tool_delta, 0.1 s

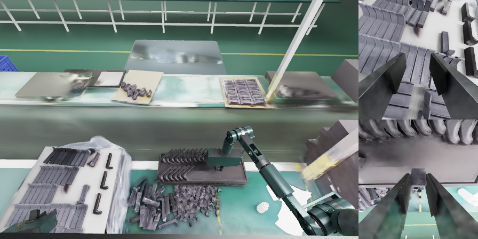R 211 827 393, 0 100 0, 100 0 -3, 20. L -551 824 179, -8 76 64, 98 -7 21, 34. Base. Camera 1003, 1 75 66, 100 -1 0

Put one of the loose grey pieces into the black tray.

R500500510500500500495 L500500500500500500499 B500500500
